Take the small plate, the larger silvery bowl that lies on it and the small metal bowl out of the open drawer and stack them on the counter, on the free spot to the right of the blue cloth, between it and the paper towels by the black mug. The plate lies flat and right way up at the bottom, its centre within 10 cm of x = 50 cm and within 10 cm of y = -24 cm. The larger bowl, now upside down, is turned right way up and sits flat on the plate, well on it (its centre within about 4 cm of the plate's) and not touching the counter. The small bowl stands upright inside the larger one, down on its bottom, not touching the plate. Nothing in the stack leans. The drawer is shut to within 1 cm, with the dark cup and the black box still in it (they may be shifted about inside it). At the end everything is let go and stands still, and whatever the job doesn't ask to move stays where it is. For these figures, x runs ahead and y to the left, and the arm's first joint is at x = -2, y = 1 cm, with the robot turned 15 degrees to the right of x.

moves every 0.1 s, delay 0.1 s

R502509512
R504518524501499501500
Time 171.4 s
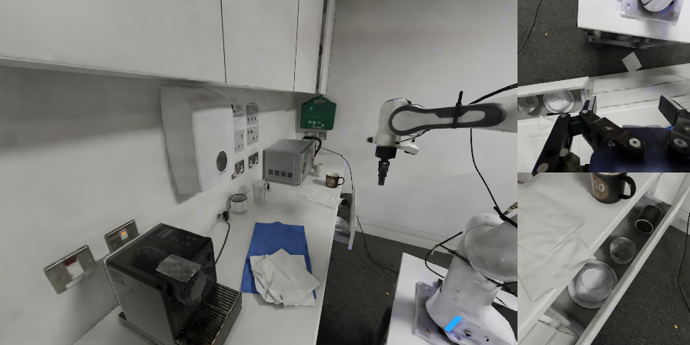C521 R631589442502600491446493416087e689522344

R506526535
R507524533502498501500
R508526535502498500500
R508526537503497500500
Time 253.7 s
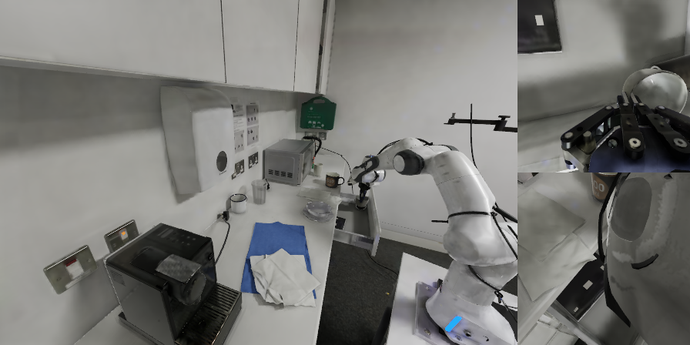C521 R677669546507599513555485582005e661556430

R481446460497496499495
R478446455497495499495
R473449450497493499495
R467448443497491498495
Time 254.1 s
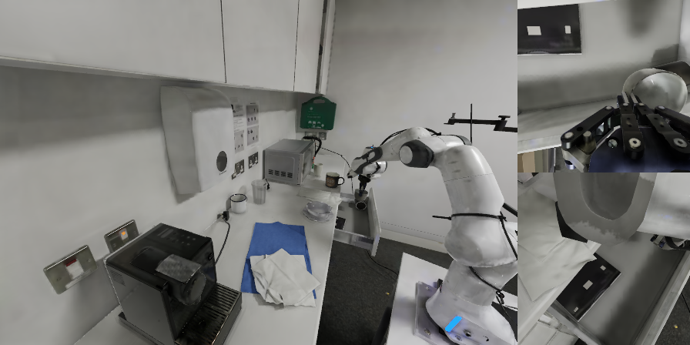C521 R670654540505599513551486585005e659545421

R465452442498490498495
R466458442498490498495
R469464443498491498495
R481473452498493497495
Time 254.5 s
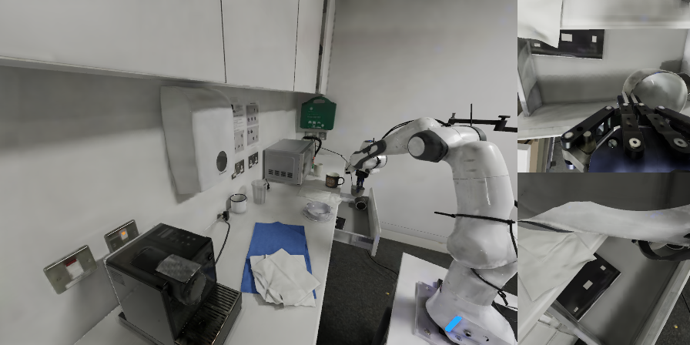C521 R658643531503599514543486589005e656535411

R482475453498493497495
R480475453498493497495
R475472452498492498495
R480475458498493498495
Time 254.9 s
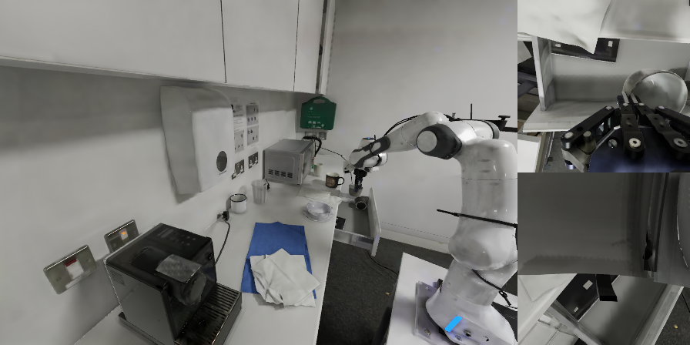C521 R650638522503599513536486592005e656530403

R479474457499493498495
R478473455499493498495
R475472452499492498495
R480476457499493498495
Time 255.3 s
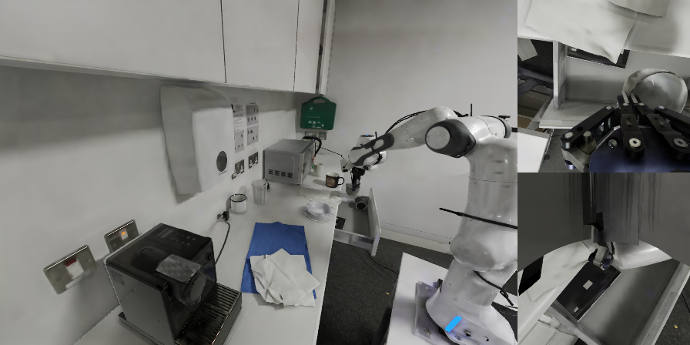C521 R642633515502599513530487595005e656526396

R479476457499493498495
R478477456499493497495
R474476454499492497495
R480480460499494497495
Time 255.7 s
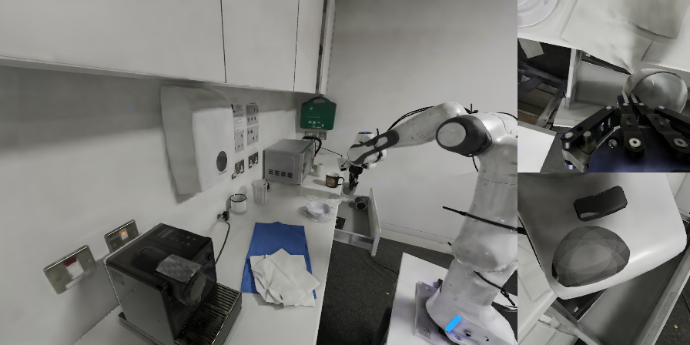C521 R633628508501599513522487597005e656523389

R479482460499494497495
R478484459500494497495
R473484457500493497495
R481486462500495497495
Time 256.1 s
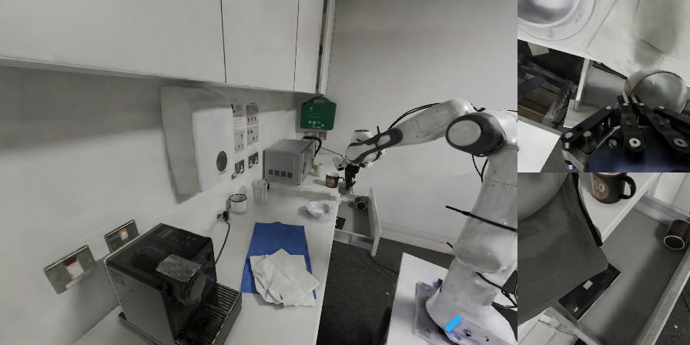C521 R624624501500599513514487598005e657521384

R479488462500495497495
R478489462500495497495
R472491460500494497495
R479491465500495497495
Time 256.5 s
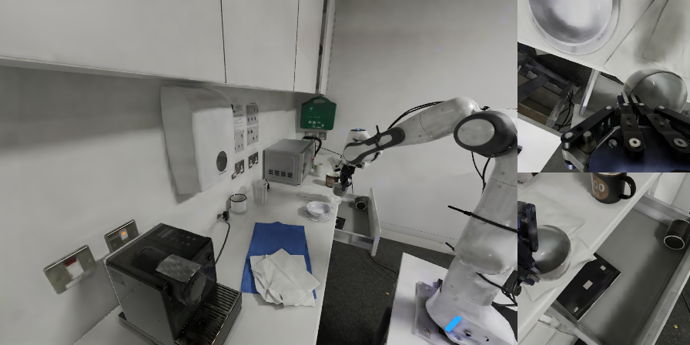C521 R614623494498599513506487599005e656520380

R478492465500495497495
R478493465501495497495
R473493463501494497495
R480493467501496497495
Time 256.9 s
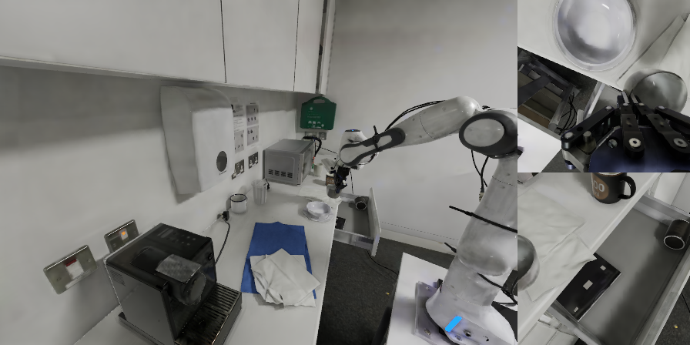C521 R604622487497599512499488599005e656519378

R478493467501496497495
R477493467501495497495
R476493466501494497495
R481493469501496497495
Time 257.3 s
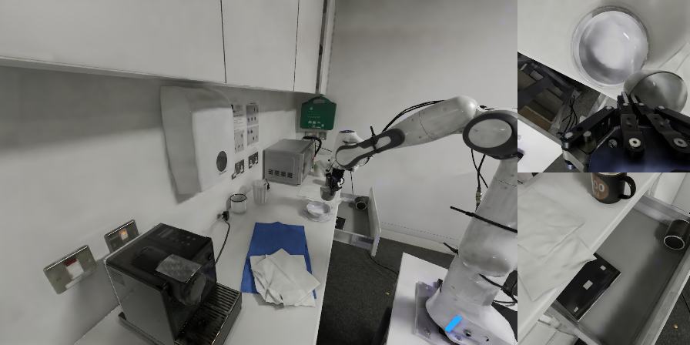C521 R593623481496599512491488599005e654519376

R485496472501497497495
R490499475501499497495
R493501478501500497495
R495502480502501497495
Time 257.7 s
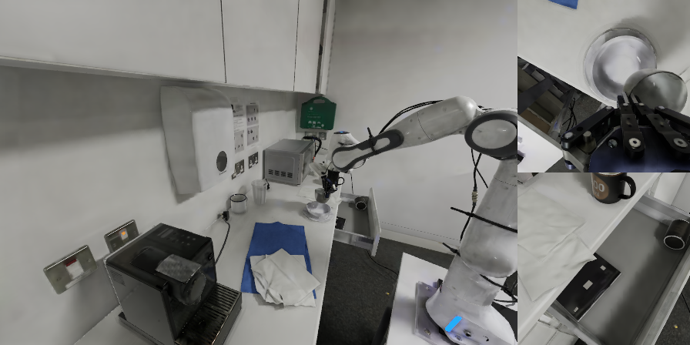C521 R585623475496599511486488598005e653519376

R497502483502501497495
R498501486502501497495
R498501488503501498495
R498501489503501498495
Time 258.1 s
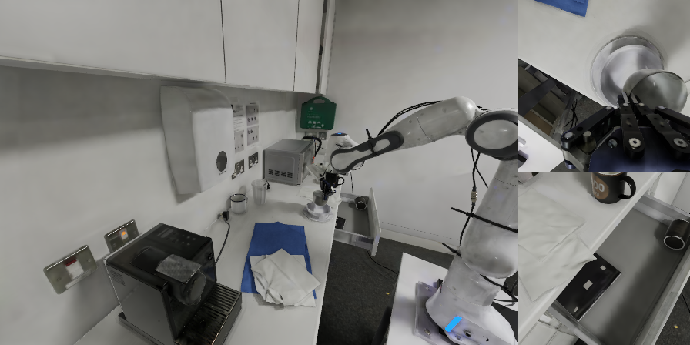C521 R582624472496599510484489598005e653519375

R498502490503501498495
R498502490503501498495
R500501492503501498495
R503499493503501497495
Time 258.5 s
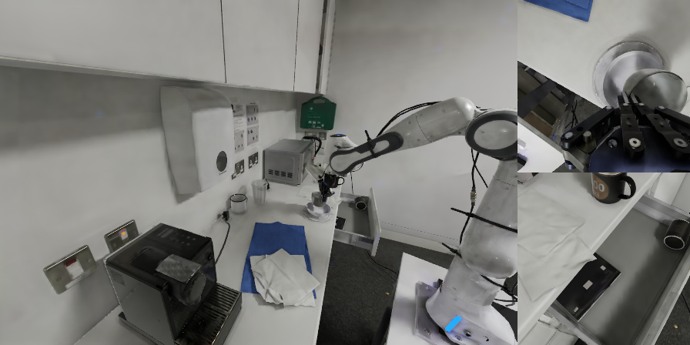C521 R580625471496599511484489598005e652519375

R504498494503502497495
R505497494503502498495
R505497494502502498495
R505497494502502498495
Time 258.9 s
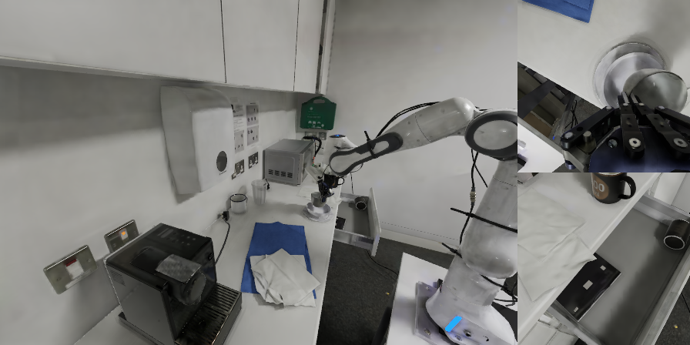C521 R580626470496599511483489598005e652519375

R505497494502501498495
R504497495
R504496496
R503496497
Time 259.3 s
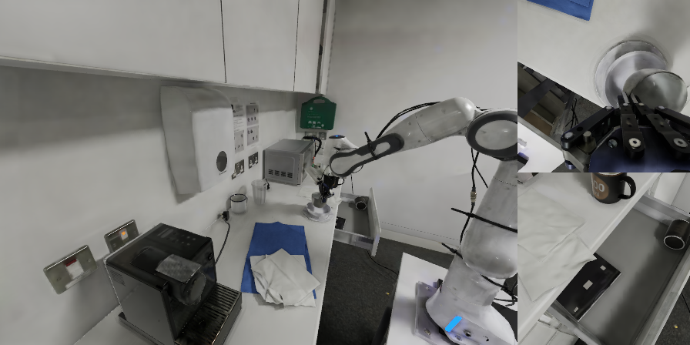C521 R580626469498599512484488598005e652519375

R503497499
R502499500
hold
hold
